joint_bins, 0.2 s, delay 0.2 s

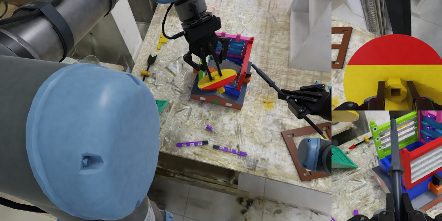R joints -90 -107 -143 19 139 -34, 445 -189 276, 41 76 -51, 83 -54 -14, 10. L joints -89 -106 -93 -103 64 160, 451 18 329, -47 -44 -76, -50 85 -18, 24. Camera 91 7 885, 36 21 -91, 23 -96 -13

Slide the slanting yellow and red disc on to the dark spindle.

128 128 128 128 128 128 0 130 121 137 117 123 124 0
